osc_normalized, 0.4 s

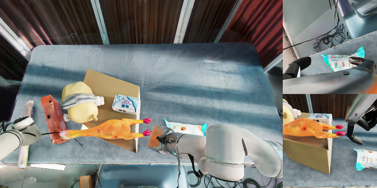R 276 -114 246, -28 -48 -83, 40 73 -56, 72, tips 1 83 130, -8 143 145, -16 79 91, -33 80 78, -49 79 65. L 419 561 67, 21 -12 -97, 11 99 -10, 69, tips -10 83 134, 1 139 151, 11 78 90, 26 80 78, 42 87 67. Camera 180 -25 856, 47 1 -88, -3 -100 -2

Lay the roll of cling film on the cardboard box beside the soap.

[0.000, 0.000, 0.000, 0.000, 0.000, 0.000, -0.33, 0.000, 0.000, 0.000, 0.000, 0.000, 0.000, 0.000, 0.000, 0.000, 0.000, 0.000, 0.000, 0.000, 0.000, 0.000, -0.007, 0.042, -0.138, -0.008, -0.030, 0.034, -0.28, 0.000, 0.000, 0.000, 0.000, 0.000, 0.000, 0.000, 0.000, 0.000, 0.000, 0.000, 0.000, 0.000, 0.000, 0.000]
